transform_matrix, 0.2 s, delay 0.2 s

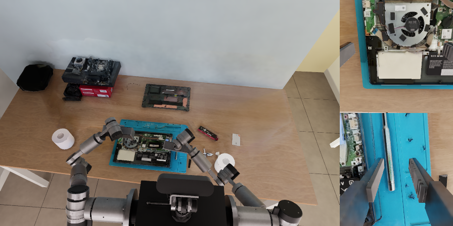R 419 6 64, 31 -5 -95, -14 -99 1, 28. L 442 343 139, 20 0 -98, -4 -100 -1, 92. Camera -107 33 1277, 55 3 -83, 6 -100 0
right matrix: 0.942 -0.139 0.306 0.419 -0.129 -0.990 -0.052 0.006 0.310 0.009 -0.951 0.064; gripper: 0.028
left matrix: 0.980 -0.040 0.196 0.442 -0.041 -0.999 0.002 0.343 0.196 -0.010 -0.981 0.139; gripper: 0.092

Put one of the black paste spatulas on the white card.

right matrix: 0.969 -0.138 0.206 0.373 -0.135 -0.990 -0.028 -0.056 0.208 -0.001 -0.978 0.043
left matrix: 0.982 -0.038 0.186 0.439 -0.040 -0.999 0.004 0.344 0.186 -0.012 -0.983 0.133
